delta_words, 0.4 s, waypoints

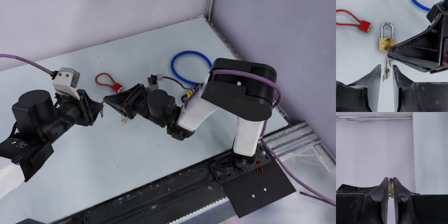R -191 541 374, -83 1 55, 1 100 -1, 6. L -221 522 342, 34 36 87, 94 -17 -29, 16. Camera 700, -1 86 51, 100 1 0

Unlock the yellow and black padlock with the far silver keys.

R tipaway 0 close 6 L right 2 down 1 away 4 tipright 1 close 1
